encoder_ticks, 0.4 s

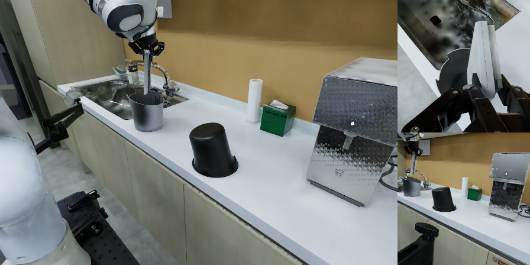R joints -3 -8 31 -122 45 146 129, 546 360 343, 34 57 -75, 78 -62 -12, 27. Camera 25 -468 520, 61 63 -48, 71 -70 0
2012,1954,2406,663,2556,3707,3520,27

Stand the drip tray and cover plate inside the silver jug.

2013,2012,2432,724,2474,3720,3596,0
